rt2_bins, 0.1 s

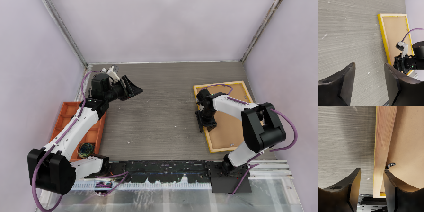R 207 -220 26, -2 0 -100, 11 -99 0, 36. L 332 136 230, 69 -59 -42, -17 -69 70, 48. Camera -115 14 859, 50 2 -87, 0 -100 -2

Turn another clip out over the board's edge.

0 128 127 133 128 127 125 127 128 128 128 128 128 128 117
